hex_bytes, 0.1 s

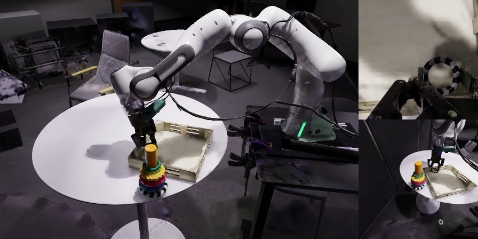R -121 689 898, 32 94 -14, -40 0 -92, 61. Camera 741, 0 53 85, 100 0 0

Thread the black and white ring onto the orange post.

8DE8C770D7E17F985082E
